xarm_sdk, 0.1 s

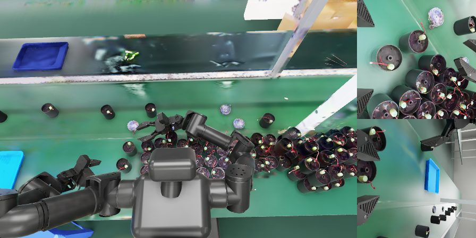R 359 200 176, -16 92 -35, 98 17 0, 60. L 167 353 174, 41 -40 -82, -69 -72 0, 97. Camera -101 -36 1227, 46 1 -89, -2 -100 -2
right.set_servo_cartesian([358.8, 199.8, 176.2, 179.5, -69.7, 100.4])
right.set_gripper_position(470)
left.set_servo_cartesian([166.7, 352.8, 173.8, -179.9, -35.0, -44.0])
left.set_gripper_position(768)

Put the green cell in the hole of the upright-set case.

finish()
